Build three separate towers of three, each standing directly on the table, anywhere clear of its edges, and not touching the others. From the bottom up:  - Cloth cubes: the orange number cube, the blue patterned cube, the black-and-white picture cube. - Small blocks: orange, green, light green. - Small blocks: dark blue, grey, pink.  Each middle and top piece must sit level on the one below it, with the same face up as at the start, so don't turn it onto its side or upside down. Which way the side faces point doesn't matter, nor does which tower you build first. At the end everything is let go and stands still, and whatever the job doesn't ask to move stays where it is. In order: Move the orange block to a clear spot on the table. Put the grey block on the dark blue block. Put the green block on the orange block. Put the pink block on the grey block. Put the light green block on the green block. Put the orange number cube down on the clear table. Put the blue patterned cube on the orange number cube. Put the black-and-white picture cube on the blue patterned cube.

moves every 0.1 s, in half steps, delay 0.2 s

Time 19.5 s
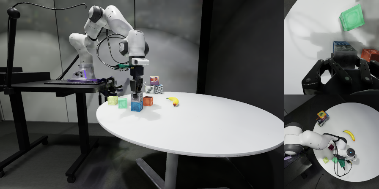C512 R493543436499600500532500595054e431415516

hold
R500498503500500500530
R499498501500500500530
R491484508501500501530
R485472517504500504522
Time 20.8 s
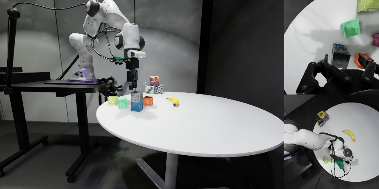C512 R482535441501600499510501600084e426402519

R442554552501468501500
R468542530501480501500
R483526514499486501500
R490518507499490501500
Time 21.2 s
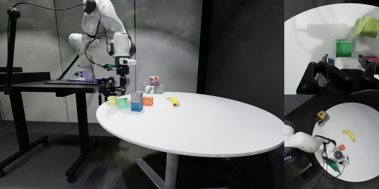C512 R471544450500600500493500600084e422398518

R490510504499492501500
R489506503500492503500
R489502503500492503500
R490500501500492503500
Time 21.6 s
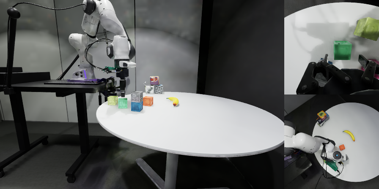C512 R471546451501600500491500600084e422399517

R490500501500494503500
R490500501500494503500
R491500503
R493500504
R493500504
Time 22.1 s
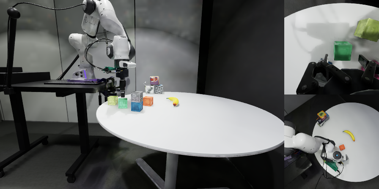C512 R471547450500600500489500599084e422399517

R496500504
R497498503
hold
hold
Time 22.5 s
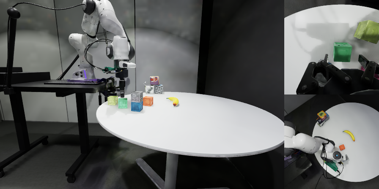C512 R470547451499600500488500599084e422399517

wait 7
R506504497499500499500
R510514490496502496500
R510528490
R510544490
R504556496497502500500
R501564499
R501558499500502500500
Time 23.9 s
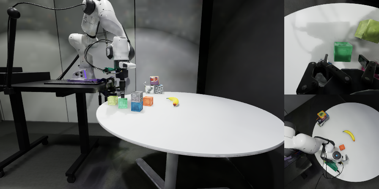C512 R470549451500600500488500599084e422401516

R504548496
R507534490
R512524486
R513518485
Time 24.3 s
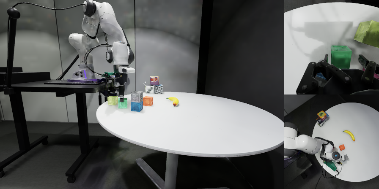C512 R468555453499600501488499599084e423403515

R515518483
R512516486
R509514492
R504510496
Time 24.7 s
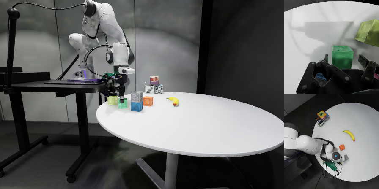C512 R469556452500600500488500599084e424405514

R504504499
hold
R501496501
R500496503
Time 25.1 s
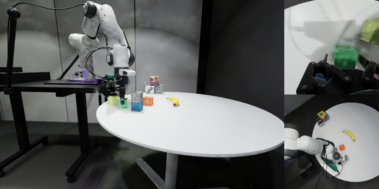C512 R470557451500600500489500599084e424406513

R497496503
R497496503
R497496503
R497496503
R497496503
R497496503
R497496503501500501460
R497496503501500501460
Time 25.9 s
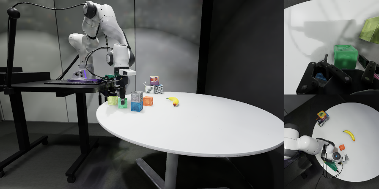C512 R470557451500600500489500599084e424407513

R497496503501500501460
R497496503501500501460
R497496503501500501460
R497496503501500501460
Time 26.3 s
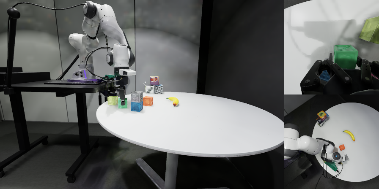C512 R470557451500600500489500599054e424407513

R491478511503500503460
R485462517504500504460
R495422532504508504490
R504388545501514504490
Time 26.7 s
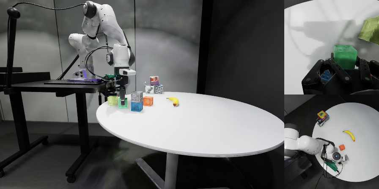C512 R470556451500600501489499599054e424404515

R542382576498528504490
R572388602498538504490
R613414599497548503490
R642438580497552503490
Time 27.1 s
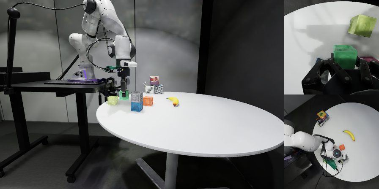C512 R476541459499600502501498600054e423396522

R655472533496552501490
R662496485496550501490
R630534454496538501490
R598570440496528501490
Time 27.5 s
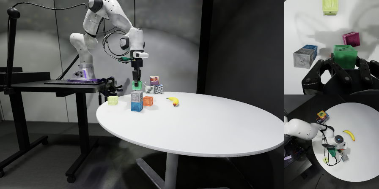C512 R498530471500600502526498597054e428394531

R558586448497518503490
R532586461497510503490
R522568474497504503490
R518546478
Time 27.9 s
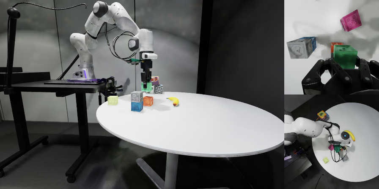C512 R508537466500600501537499593054e434403530

R518528481
R516518482
R513516485
R510516485
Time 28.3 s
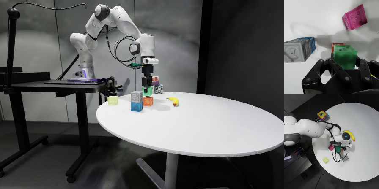C512 R509541466499600501537500593054e437407529

R507516487
R506514489
R504508493
R503502497
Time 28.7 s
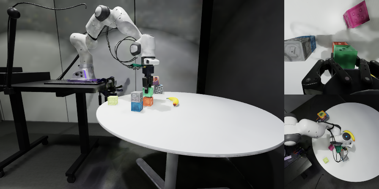C512 R510543464499600500537500593054e437409529

hold
R501496501
R499496501
R499498501
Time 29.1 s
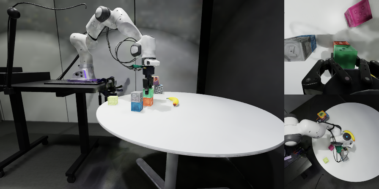C512 R510543463499600500537501593054e438410528

R497498503
R497498503
R497498503
R497498503
R497498503
R497498503500500500530
R497498503500500500530
R491486508501502501530
R484474512504502504522
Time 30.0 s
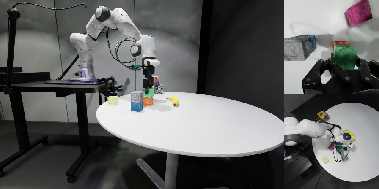C512 R510543463499600500537501593062e438410528

R484452512504500504513
R484432512
R464426532501486501500
R441426551499472501500
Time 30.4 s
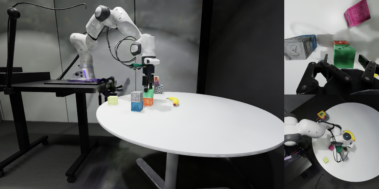C512 R510540463500600500538500592084e436407529

R403456584499448501500
R378482607499432501500
R374518614500430503500
R381540610500432503500
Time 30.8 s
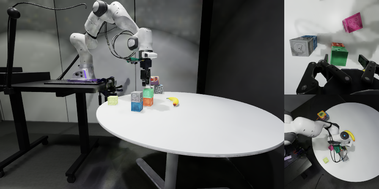C512 R502533470501600500522500598084e431397532

R414552575500448503500
R445558544500464500500
R473548518499478499500
R491540503499484499500
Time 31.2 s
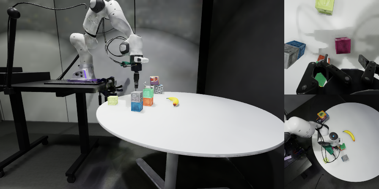C512 R488540484499600501496499600084e427391534

R499532496499488499500
R506526495499490501500
R506520495499492501500
R507514493500492500500
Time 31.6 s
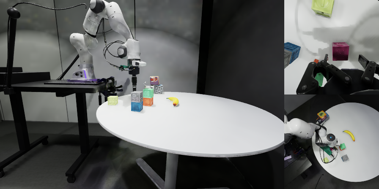C512 R486545485499600500493500600084e427392533

R510510493499492499500
R512508492499492499500
R510508490499492499500
R509508492500494500500
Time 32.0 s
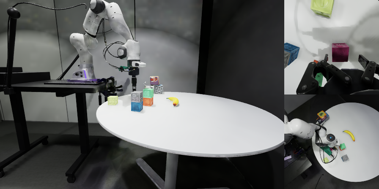C512 R486545486499600500493500600084e428393533

R507508493
R507508493
R506506495
R503502497
